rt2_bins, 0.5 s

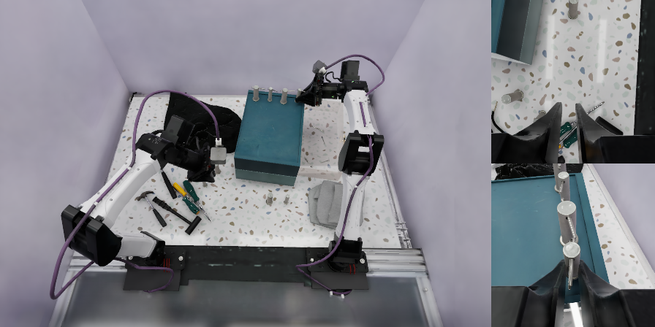R 564 -193 198, 25 95 -20, 97 -25 0, 13. L 217 106 201, 3 -72 -70, -100 -5 2, 13. Camera -184 -15 979, 50 2 -87, 2 -100 -1

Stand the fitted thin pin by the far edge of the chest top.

0 129 127 121 124 129 128 255 128 128 129 127 127 128 217
